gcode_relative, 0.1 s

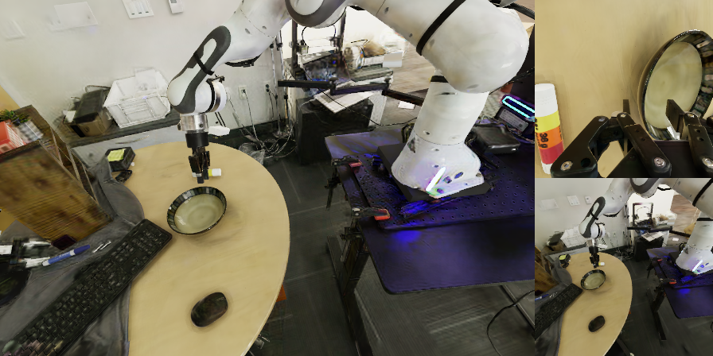R 662 -161 83, 4 52 -85, 10 85 52, 50. Camera 428 460 661, 1 -71 -70, -99 8 -10

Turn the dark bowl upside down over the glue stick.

G91 G1 X0.4 Y3.3 Z-5.6 A0.0 B0.0 C0.0 S49.8
